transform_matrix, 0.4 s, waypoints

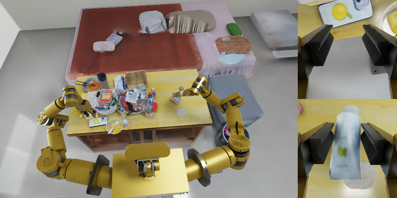R 558 -269 178, 51 7 -86, 13 -99 -1, 35. L 418 396 194, 7 -1 -100, -17 -99 0, 40. Camera -166 1 1322, 52 -3 -85, -8 -100 -1
right matrix: 0.849 0.128 0.512 0.558 0.106 -0.992 0.072 -0.269 0.517 -0.007 -0.856 0.178; gripper: 0.035
left matrix: 0.983 -0.170 0.068 0.418 -0.170 -0.985 -0.008 0.396 0.068 -0.004 -0.998 0.194; gripper: 0.040

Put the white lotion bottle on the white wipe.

right matrix: 0.841 0.129 0.526 0.570 0.108 -0.992 0.071 -0.365 0.531 -0.003 -0.848 0.121; gripper: 0.029
left matrix: 0.983 -0.170 0.068 0.418 -0.169 -0.986 -0.008 0.396 0.068 -0.004 -0.998 0.194; gripper: 0.041
